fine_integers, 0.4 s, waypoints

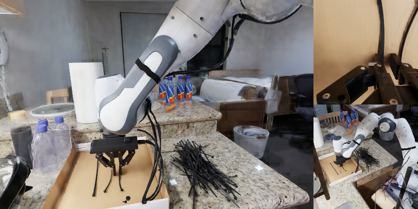R 555 318 18, 9 -3 -100, 28 96 0, 17. Camera 9 422 394, 87 -43 -24, -45 -90 -2
55546,31777,1777,4246,30193,-200,1701

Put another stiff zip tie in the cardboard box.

55146,30970,6810,4228,30208,-208,1656
